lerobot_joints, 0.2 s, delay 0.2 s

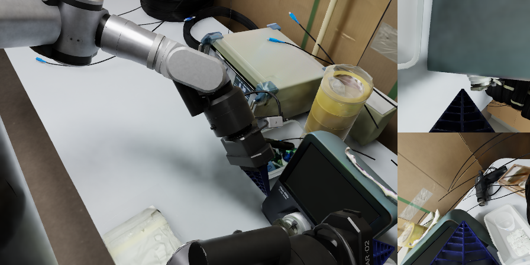R joints 4 -18 9 -142 19 66 -15, 431 -289 272, 90 -27 -33, -43 -67 -61, 0. L joints -64 33 -66 -67 -76 -41 -123, 433 -76 114, 11 -71 -70, 7 -70 71, 0. Camera 126 -262 718, 36 52 -78, 82 -57 0
{"right_j1.pos": 3.6, "right_j2.pos": -18.3, "right_j3.pos": 9.5, "right_j4.pos": -142.3, "right_j5.pos": 19.1, "right_j6.pos": 65.7, "right_j7.pos": -15.1, "right_grip.pos": 0, "left_j1.pos": -64.4, "left_j2.pos": 33.0, "left_j3.pos": -66.0, "left_j4.pos": -67.3, "left_j5.pos": -76.0, "left_j6.pos": -41.2, "left_j7.pos": -123.1, "left_grip.pos": 0}

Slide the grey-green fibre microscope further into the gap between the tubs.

{"right_j1.pos": 3.1, "right_j2.pos": -20.5, "right_j3.pos": 12.4, "right_j4.pos": -143.2, "right_j5.pos": 22.3, "right_j6.pos": 68.9, "right_j7.pos": -13.5, "right_grip.pos": 0, "left_j1.pos": -63.2, "left_j2.pos": 30.4, "left_j3.pos": -64.2, "left_j4.pos": -63.9, "left_j5.pos": -76.3, "left_j6.pos": -41.8, "left_j7.pos": -120.8, "left_grip.pos": 0}
